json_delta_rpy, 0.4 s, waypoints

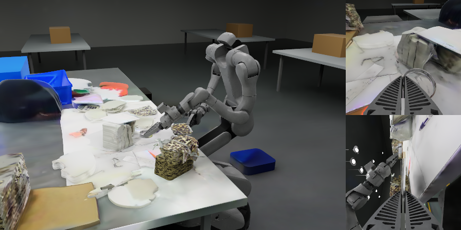R 229 -48 67, 68 73 -5, -3 -4 -100, 7. L 539 62 88, 77 -21 -60, -26 -97 0, 4. Camera 965 1685 821, -32 -88 -34, -94 34 0

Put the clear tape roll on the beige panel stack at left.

{"right": {"position": {"x": 0.2, "y": -105.5, "z": 16.6}, "rotation": {"roll": -1.1, "pitch": 1.5, "yaw": -7.7}, "grip": 0.00}, "left": {"position": {"x": 51.0, "y": 51.4, "z": 76.3}, "rotation": {"roll": -2.0, "pitch": -7.4, "yaw": 2.6}, "grip": 0.00}}
